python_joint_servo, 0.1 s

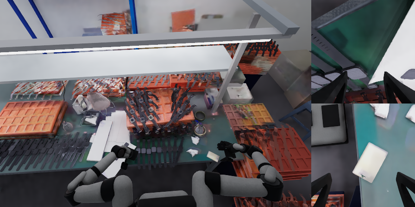R joints 0 102 -20 -93 29 -30 -62, 331 -437 102, 4 49 -87, 100 -8 0, 89. L joints -21 64 -41 -122 -109 -53 -22, 391 189 43, 33 -15 -93, 44 90 1, 50. Camera -47 31 1179, 63 -3 -78, -6 -100 -1
right.servo_j([-0.006, 1.785, -0.358, -1.624, 0.510, -0.525, -1.078])
right.gripper.move(0.089)
left.servo_j([-0.365, 1.118, -0.709, -2.136, -1.903, -0.927, -0.391])
left.gripper.move(0.050)

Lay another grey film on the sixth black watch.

left.servo_j([-0.345, 1.220, -0.700, -2.135, -2.063, -0.870, -0.172])
left.gripper.move(0.052)
